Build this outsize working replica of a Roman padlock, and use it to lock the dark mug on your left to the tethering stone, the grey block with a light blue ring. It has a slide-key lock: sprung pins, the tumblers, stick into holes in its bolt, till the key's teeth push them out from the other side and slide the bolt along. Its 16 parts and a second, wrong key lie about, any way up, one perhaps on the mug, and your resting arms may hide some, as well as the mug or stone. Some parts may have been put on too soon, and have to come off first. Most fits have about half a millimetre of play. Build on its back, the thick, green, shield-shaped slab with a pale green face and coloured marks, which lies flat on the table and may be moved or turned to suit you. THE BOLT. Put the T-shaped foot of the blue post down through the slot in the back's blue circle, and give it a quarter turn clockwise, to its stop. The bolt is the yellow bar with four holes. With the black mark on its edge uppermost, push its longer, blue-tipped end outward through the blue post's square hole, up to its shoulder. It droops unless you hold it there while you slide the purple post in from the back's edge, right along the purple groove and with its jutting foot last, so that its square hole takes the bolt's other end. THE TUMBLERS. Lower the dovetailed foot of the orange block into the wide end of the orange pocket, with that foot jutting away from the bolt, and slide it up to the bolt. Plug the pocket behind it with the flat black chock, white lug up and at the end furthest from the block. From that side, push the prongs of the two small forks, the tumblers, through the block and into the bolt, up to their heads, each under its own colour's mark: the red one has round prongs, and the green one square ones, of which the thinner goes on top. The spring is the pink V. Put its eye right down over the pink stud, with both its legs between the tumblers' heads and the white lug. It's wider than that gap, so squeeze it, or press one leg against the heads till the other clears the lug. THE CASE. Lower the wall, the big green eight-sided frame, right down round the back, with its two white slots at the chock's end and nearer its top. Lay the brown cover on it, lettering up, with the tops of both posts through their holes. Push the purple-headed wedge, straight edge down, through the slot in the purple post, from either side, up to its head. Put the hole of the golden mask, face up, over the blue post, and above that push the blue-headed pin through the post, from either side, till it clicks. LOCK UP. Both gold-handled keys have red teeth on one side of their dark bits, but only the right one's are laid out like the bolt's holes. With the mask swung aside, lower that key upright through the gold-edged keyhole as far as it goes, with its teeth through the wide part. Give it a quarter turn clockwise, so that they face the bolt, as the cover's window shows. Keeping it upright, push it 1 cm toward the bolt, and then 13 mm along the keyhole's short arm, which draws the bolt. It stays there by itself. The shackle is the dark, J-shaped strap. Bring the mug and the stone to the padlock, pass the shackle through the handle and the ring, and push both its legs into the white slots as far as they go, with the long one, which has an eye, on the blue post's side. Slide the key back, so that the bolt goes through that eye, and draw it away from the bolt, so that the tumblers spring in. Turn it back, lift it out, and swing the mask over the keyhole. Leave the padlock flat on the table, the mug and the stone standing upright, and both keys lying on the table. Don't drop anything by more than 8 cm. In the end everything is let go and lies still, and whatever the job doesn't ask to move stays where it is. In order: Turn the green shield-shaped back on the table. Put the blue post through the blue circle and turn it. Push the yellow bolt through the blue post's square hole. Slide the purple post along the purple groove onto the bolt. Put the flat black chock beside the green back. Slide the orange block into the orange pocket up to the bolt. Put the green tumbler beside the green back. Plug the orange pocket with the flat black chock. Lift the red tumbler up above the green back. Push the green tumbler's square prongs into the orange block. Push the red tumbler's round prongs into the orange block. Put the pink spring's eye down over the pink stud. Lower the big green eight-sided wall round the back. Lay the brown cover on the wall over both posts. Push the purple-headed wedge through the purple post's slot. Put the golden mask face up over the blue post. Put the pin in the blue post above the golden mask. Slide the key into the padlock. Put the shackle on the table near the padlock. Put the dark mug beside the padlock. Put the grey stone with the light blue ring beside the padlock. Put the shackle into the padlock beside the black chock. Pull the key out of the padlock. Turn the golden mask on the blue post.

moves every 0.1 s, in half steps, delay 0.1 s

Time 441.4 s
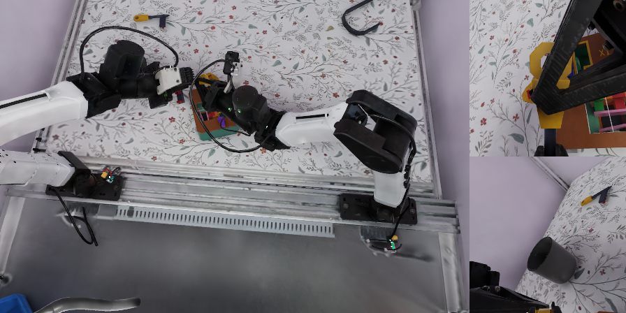C571 R473676364427513568552574542010 L466681363570560539519536409008

R500498500500500500490
R500498500500500500490
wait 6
L500500500500500500530
L500500500500500500530
L500500500500500500526
R500494500
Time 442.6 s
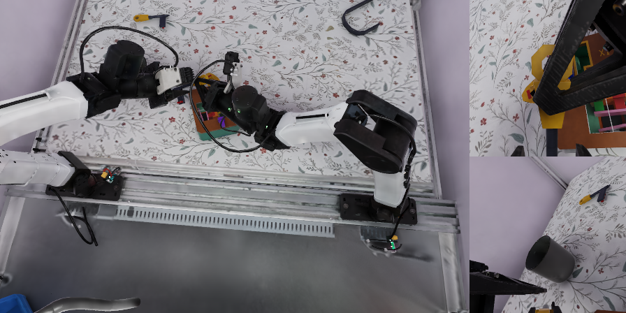C571 R473676364428514567553574541010 L466681363570560539519536409036

R500492500
R500492500
R500492500
R500492500
R500492500
R500492500
R500492500
R500492500
R500494500
R500494500
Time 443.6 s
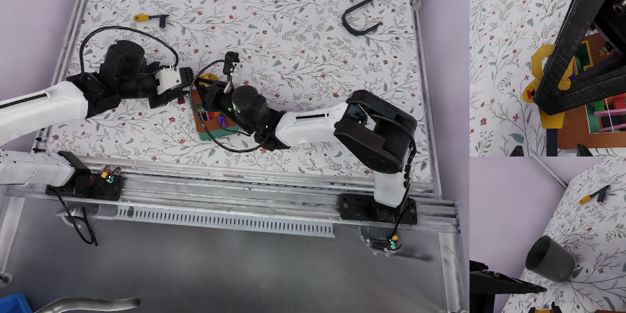C571 R473676364427514567553574542010 L466681363570560539519536409036

hold
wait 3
L488494495
L475486489
R508488502505494488490 L465478480
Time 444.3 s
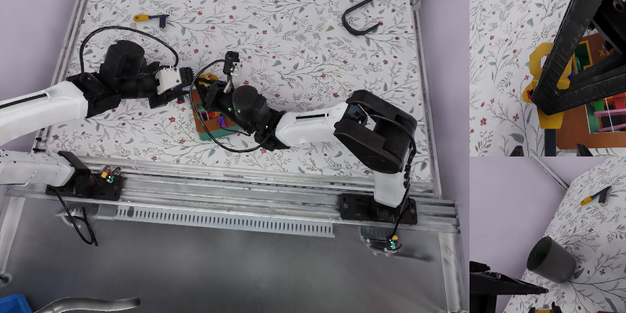C571 R473676364427513568552574542011 L465681363570560539519536409036

R518478501510488473490 L458474472
R526472502514482459490 L456484465496504500500
R532470504515480451490 L457498456492508500500
R530484500515476447490 L467522448484518501500
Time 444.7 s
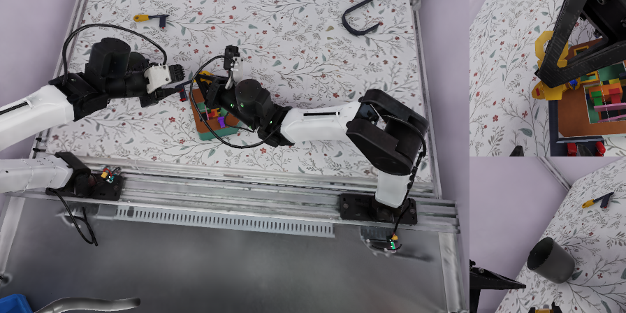C571 R476669365426516565557565549011 L461673360572556540520539410036

R526502494513472441490 L474542441480526499500
R525516490510470439490 L486562437476534497500
R527518488510468439490 L494572434474538496500
R531514486511466441490 L502568438476538493500
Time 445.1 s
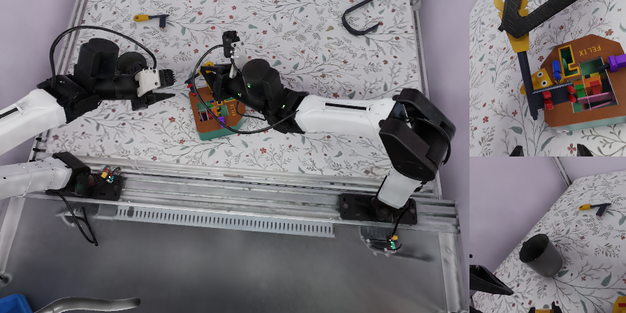C571 R479665365424528558564547561011 L458675355577557529511533406036

R533512484511464443490 L505564442478534493500
R533512482509460445490 L505558450484526493500
R531514482509458445490 L505550458490520493500
R529520480507456447490 L504544468494512494500
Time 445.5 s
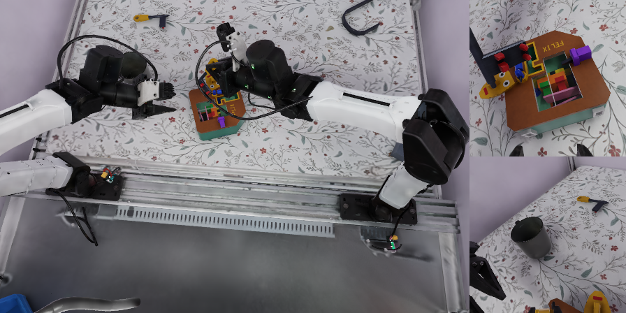C571 R483662365423540549562527574011 L459683350581557514500525403036

R527522478507454449490 L502540474496508496500
R525528476505452452490 L501532480496506498500
R523530477503452454490 L499526482496504498500
R521534479501450456490 L499522482494506498500
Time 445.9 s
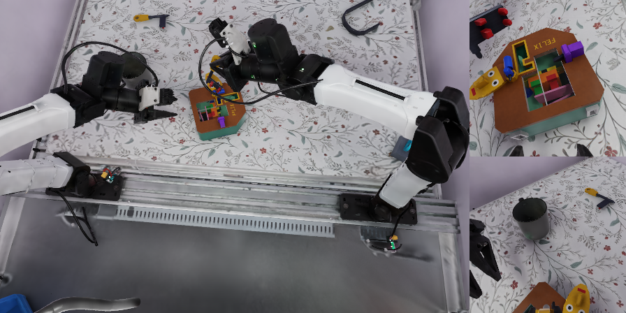C571 R485657364423552537548508588011 L459685349582555514499526403036

R519548479497448454490 L497522480494504500500
R519562481493444454490 L497522478492504500500
R519572479491444456490 L497522480492504500500
R521570475490442461490 L497520482492504500500
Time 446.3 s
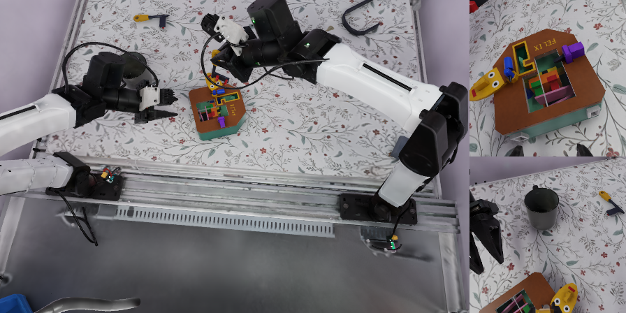C571 R485656365424560526530497595011 L459687348582555513498525403036

R520564471488442465490 L499510488
R518556469488442471490 L500504492
R518554469486444475490
R520558467483448479490
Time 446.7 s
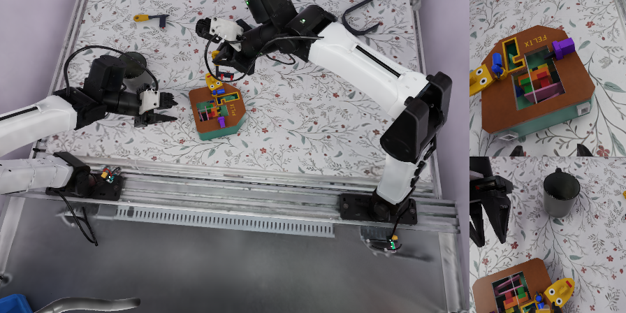C571 R486657365427568510505491599011 L459688347583555511497523403036

R520558467481452483490
R518562467479458487490
R516562467479462489490
R514564471479468491490
